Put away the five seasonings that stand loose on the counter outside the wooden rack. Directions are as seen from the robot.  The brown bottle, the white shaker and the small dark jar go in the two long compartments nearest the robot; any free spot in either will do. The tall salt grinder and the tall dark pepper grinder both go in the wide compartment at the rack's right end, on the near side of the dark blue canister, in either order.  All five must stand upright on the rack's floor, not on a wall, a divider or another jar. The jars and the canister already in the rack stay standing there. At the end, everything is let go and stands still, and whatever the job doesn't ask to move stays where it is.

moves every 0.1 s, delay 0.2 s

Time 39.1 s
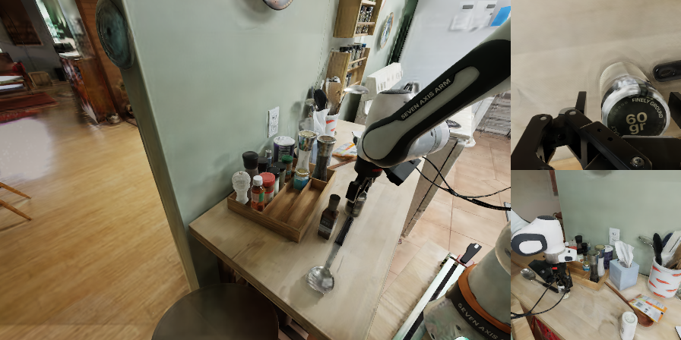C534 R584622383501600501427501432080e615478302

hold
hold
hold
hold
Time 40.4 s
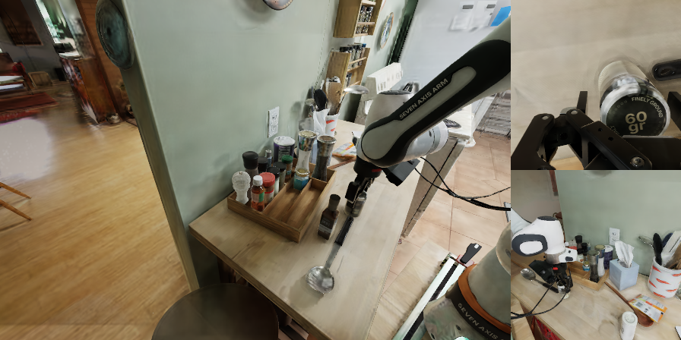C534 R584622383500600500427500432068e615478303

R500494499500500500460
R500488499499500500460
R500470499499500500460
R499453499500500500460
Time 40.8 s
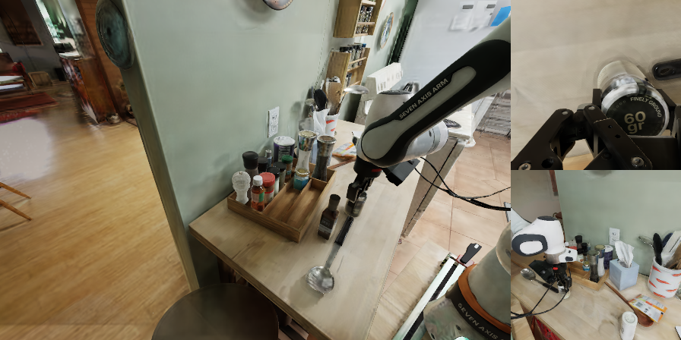C534 R584622383500600500427500432055e616478301

R492433501
R487421501
R474428501502498500490
R464441501502498500490
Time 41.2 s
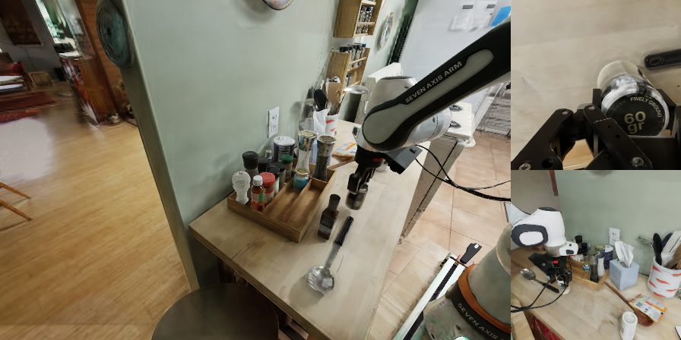C534 R581606385500600499428499431055e619478293

R446464496501495499490
R433481493500494498490
R424492484499492498490
R421496478498491497490
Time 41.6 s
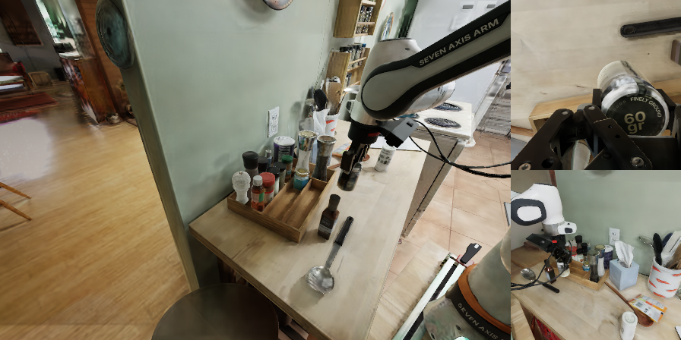C534 R565594383498600502433500425055e621479289

R423499471498491497490
R426499467499491498490
R438505468499493498490
R448510471499496498490
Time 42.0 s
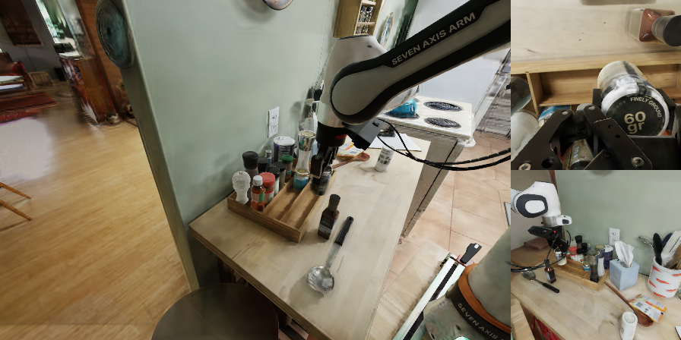C534 R544594375499600501442500418055e617478293

R469518481
R485523491
R497524498501501500490
R502523500
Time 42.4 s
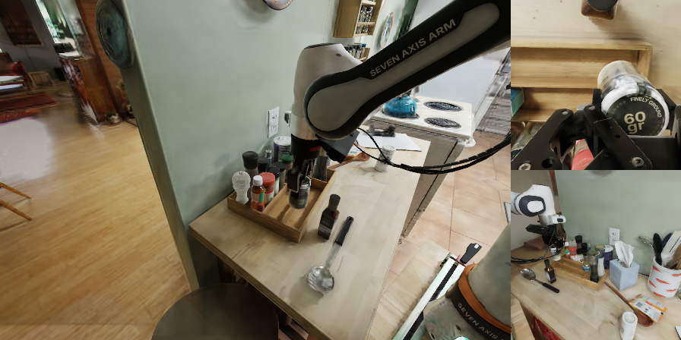C534 R532599366500600499447499415055e612478297

R505520499
R505517498
R504510499
R503504499
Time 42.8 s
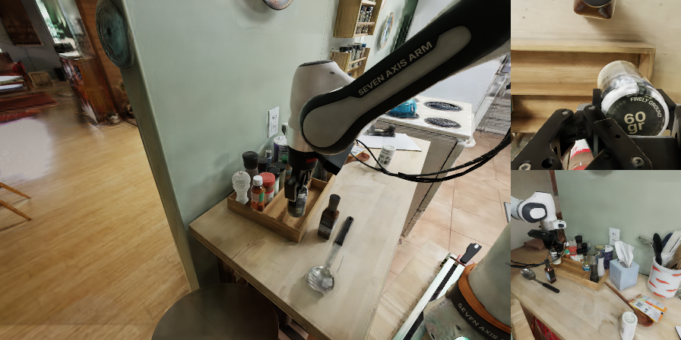C534 R532606366501600498447499415055e609478301

hold
hold
hold
hold
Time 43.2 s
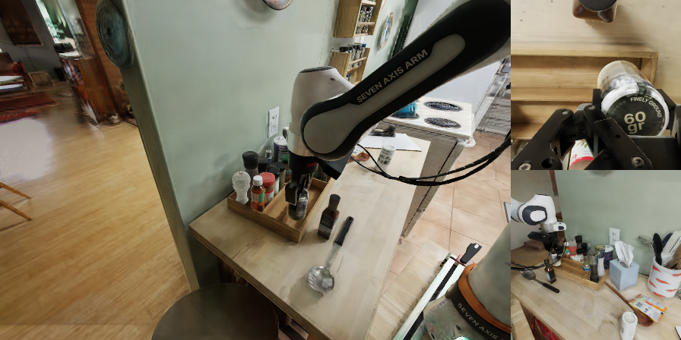C534 R532607365501600498447499415055e608478301

R502499500
R503498500
R503498501
R503497501
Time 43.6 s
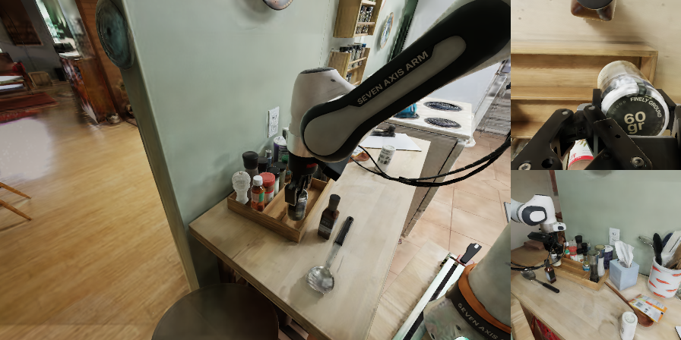C534 R532607365500600499447499415055e609478301

R503498502
R502499502
R502500502
hold
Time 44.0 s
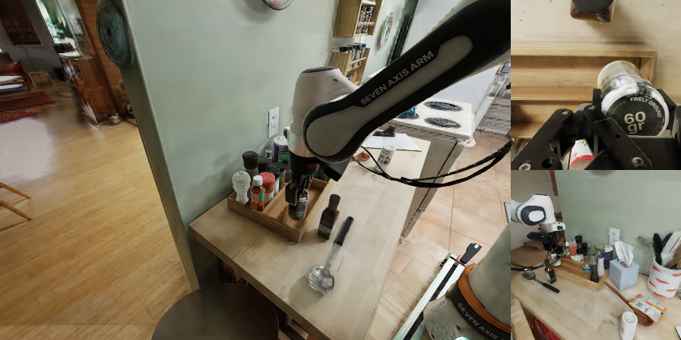C534 R532606365500600500446500416055e609478300

hold
hold
hold
R499503501
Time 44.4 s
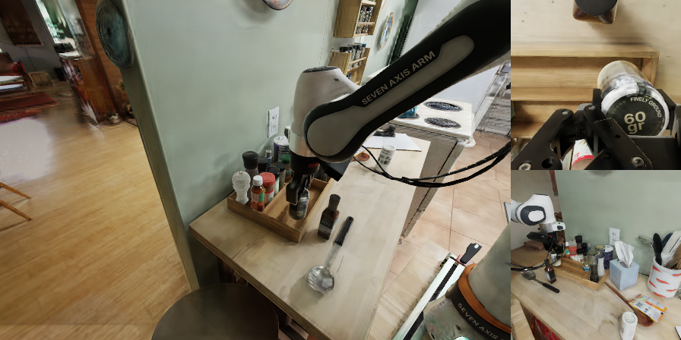C534 R533606365500600500446500416055e609478300

R498506501
R498507501
R498510501
R498512501
R498512502
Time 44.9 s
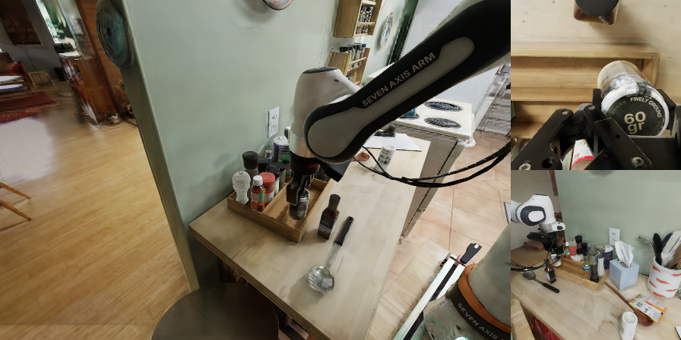C534 R533607365500600501446501416055e609478300

R498513502
R498513502
R497512501
R498512501
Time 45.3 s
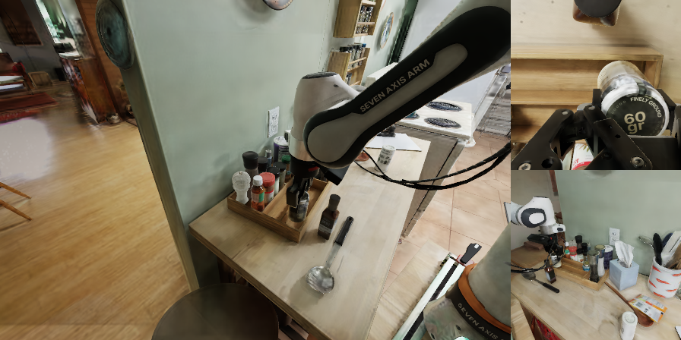C534 R533610366500600501446501416055e608478301

R498513501
R498514501
R498514501
R498515501
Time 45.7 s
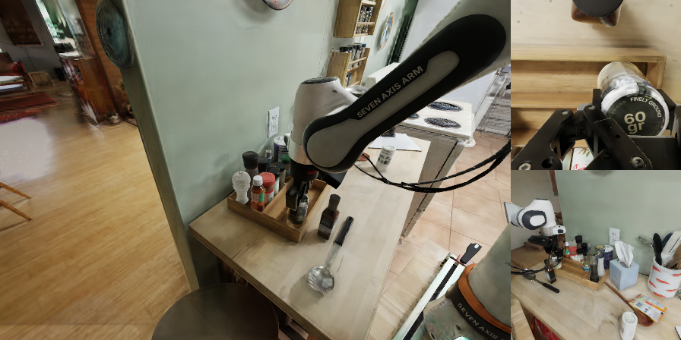C534 R533612366500600501446501416055e607478303

R498515501
R498515501
R498514501
R498513501
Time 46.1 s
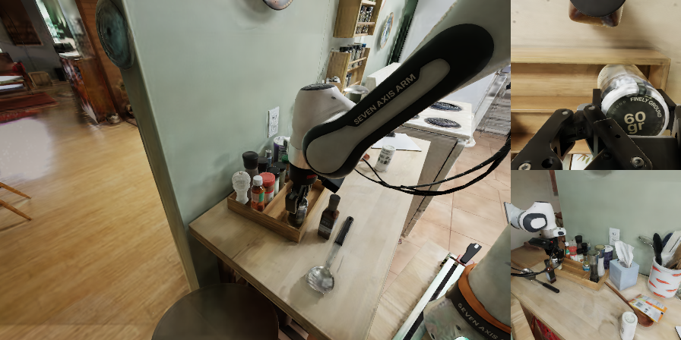C534 R533615365500600501446501416055e605478305

R499513501
R499513501
R499512501
R498510501
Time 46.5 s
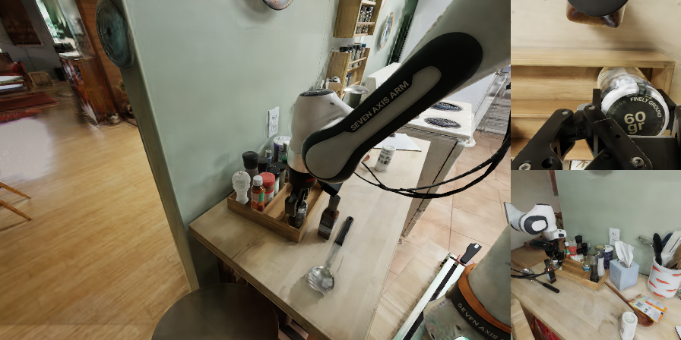C534 R533618366500600501446501416055e603479307

R498507501
R498506501
R499504501
R499504501
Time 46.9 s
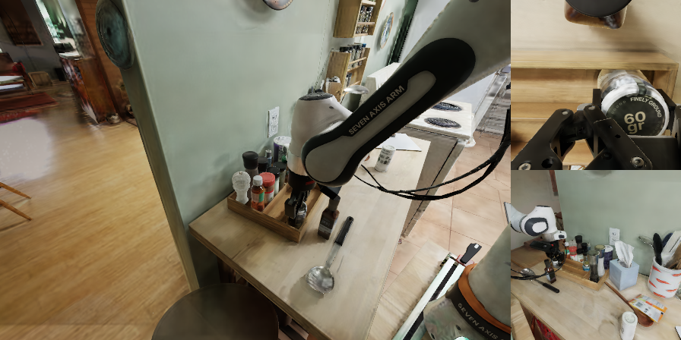C534 R533619365500600501446501416055e603479308

R499504501
R499503501
R499503501
R499503501
R499503501
R499503501
R500500500
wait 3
R500500500500500500523
R500500500500500500523
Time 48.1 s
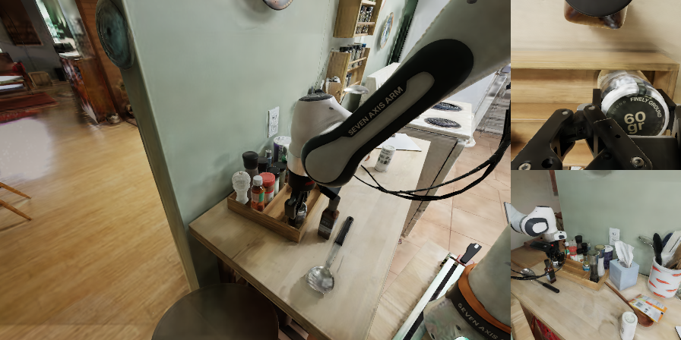C534 R533619366500600501446501416055e602479308

R500500500500500500523
R500499500500500500516
R500492500500500500507
R499486500
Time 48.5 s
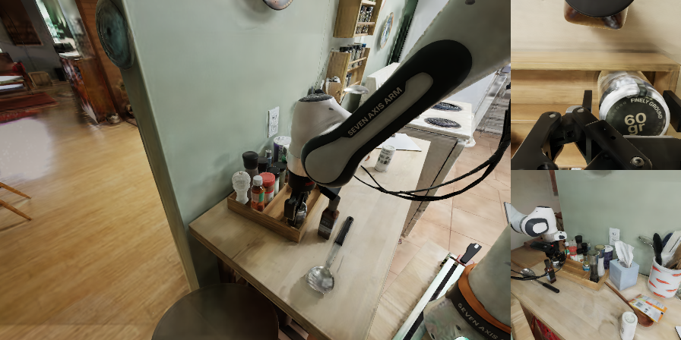C534 R533620365500600500446500416078e602479308

R500468500
R502451499
R515441505499501499500
R527438512499502500500
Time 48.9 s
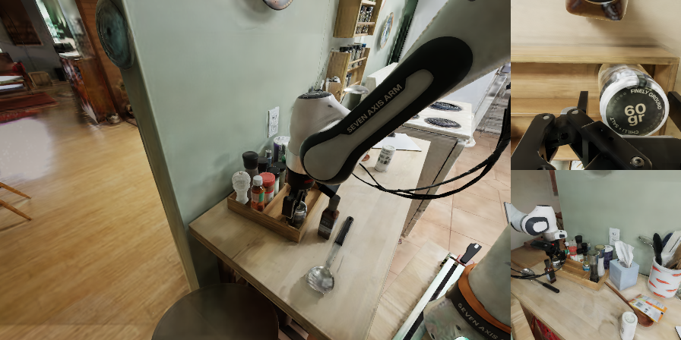C534 R532614367500600501446501416077e605479305

R547452524499505500500
R561467534498506500500
R571482540498508500500
R575492543498509500500
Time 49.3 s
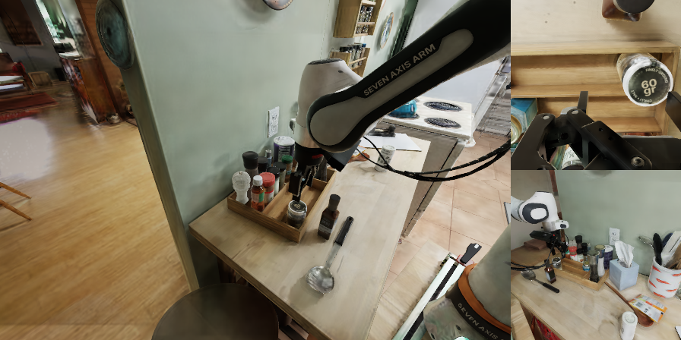C534 R540601375500600502441502420077e611478300

R576496542498510500500
R575497540498510500500
R572497541498511500500
R570497542498512500500
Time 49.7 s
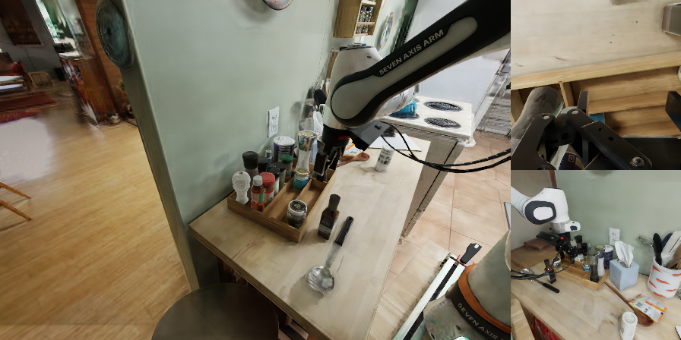C534 R566599394500600502429502430077e615478300

R567497546497513500500
R566497549497513500500
R566498551497513500500
R567498552497513500500
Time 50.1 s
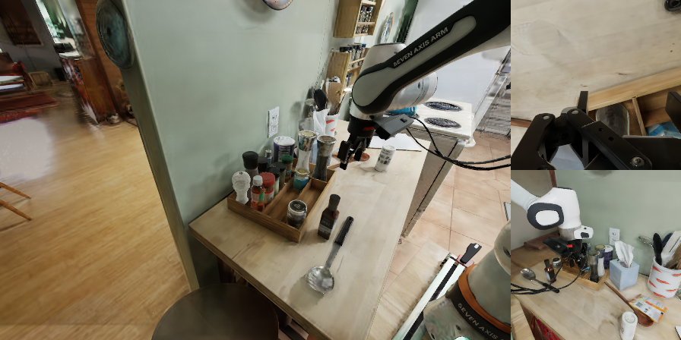C534 R586598407500600503419502442077e615478304

R566499552496512500500
R566498552496512500500
R564499553496511501500
R563499554496511501500
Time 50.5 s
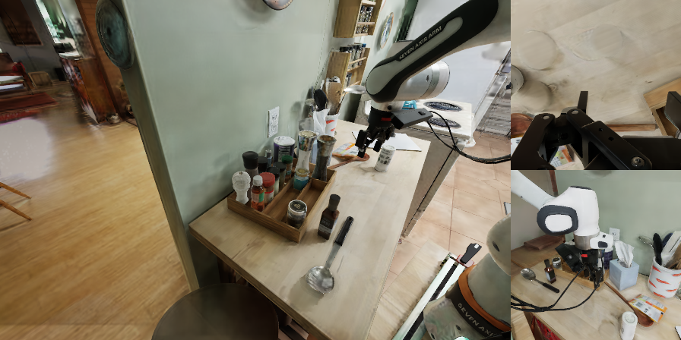C534 R611598425502600503409503458077e615479316

R559501553496509502500
R556503553497508503500
R546509546497505503500
R537513539497503503500
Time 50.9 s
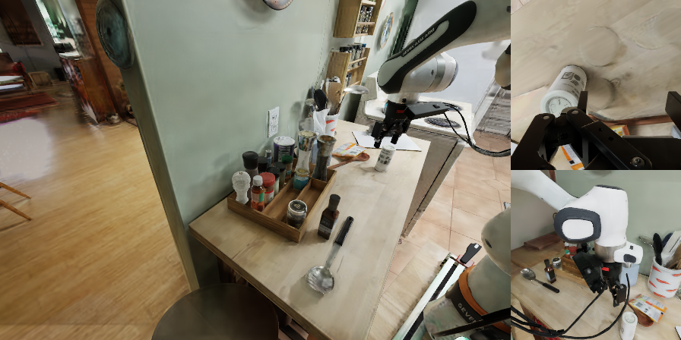C534 R629598438503600503405504469077e614483328

R520515526497501503500
R507515517497499503500
R498508509498498503500
R494501505498498504500
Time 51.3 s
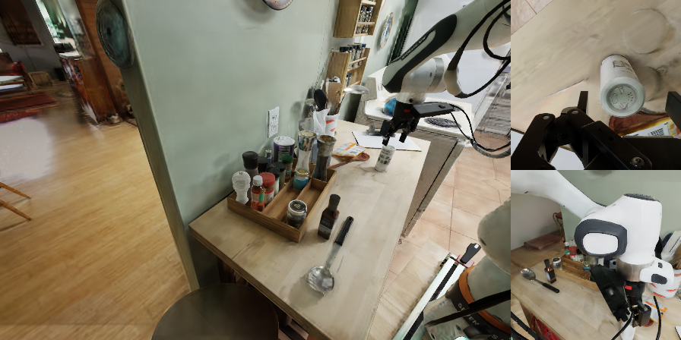C534 R641603447503600501404504474077e614487340

R493496502499498504500
R493494501499497504500
R493494499499497504500
R493494499499497504500
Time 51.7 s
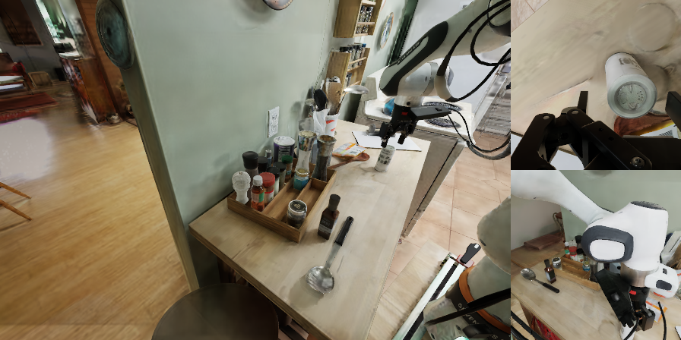C534 R641605449503600501404503474077e614489343

R495495499499498503500
R497496499
R498498498
R499499498
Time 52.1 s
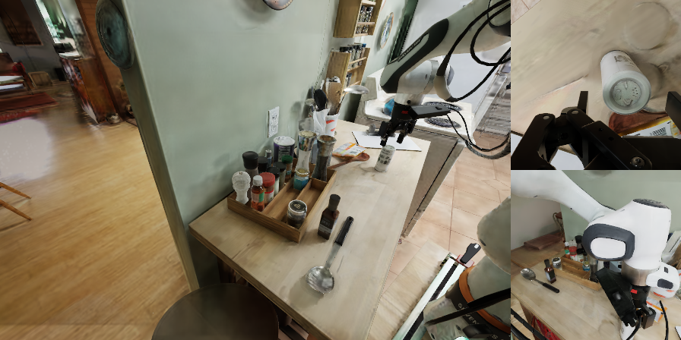C534 R639604449501600500404501472077e614489343

R499500498
hold
hold
hold
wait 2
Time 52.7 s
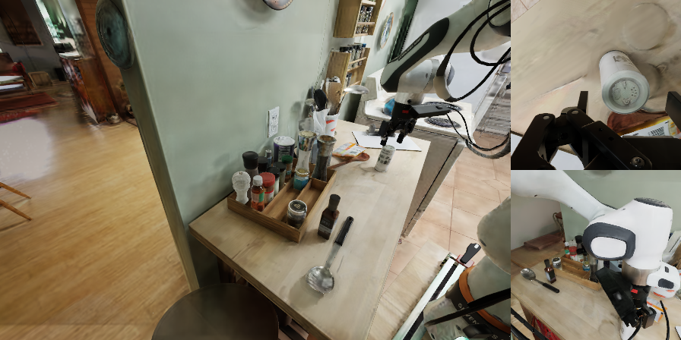C534 R639604449500600499404500471077e614489343

R499503499
R499506498
R499509498
R500512498
R500513500
R501511501
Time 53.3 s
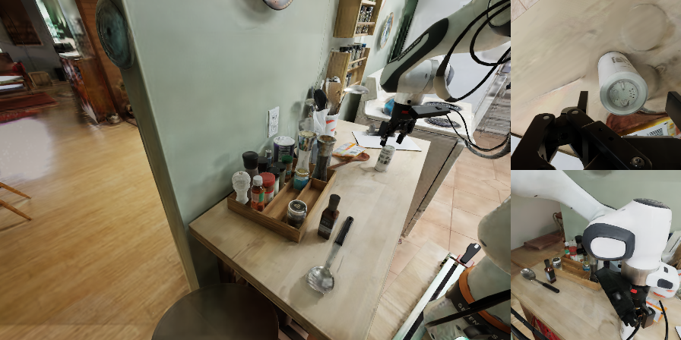C534 R639604448500600499404500471077e614489343

R501512503
R501513504
R501515504
R501516505
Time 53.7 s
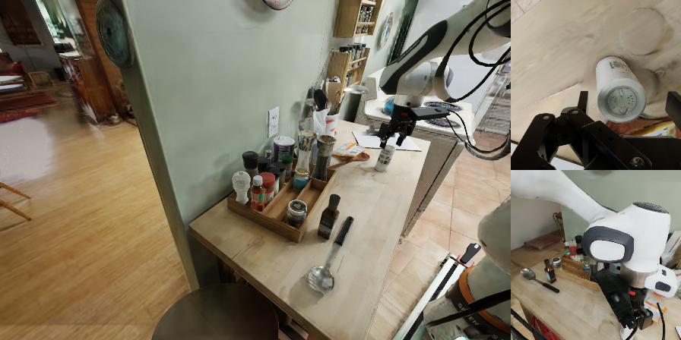C534 R639606447500600498404499472077e614489343

R501517505
R501517505
R501517505
R501517505
